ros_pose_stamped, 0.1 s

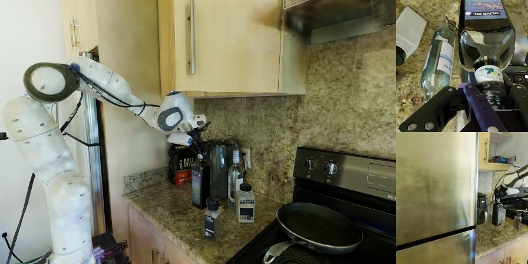R 564 -4 290, 47 3 -88, -9 100 -2, 32. Camera -38 -734 546, 61 78 -14, 78 -62 -1
pose: {position: {x: 0.5639, y: -0.0035, z: 0.2902}, orientation: {x: -0.048, y: 0.969, z: 0.001, w: 0.242}}
gripper: {position: 0.0323}

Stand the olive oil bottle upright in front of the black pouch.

pose: {position: {x: 0.5539, y: 0.0401, z: 0.2932}, orientation: {x: -0.090, y: 0.965, z: 0.022, w: 0.244}}
gripper: {position: 0.0002}
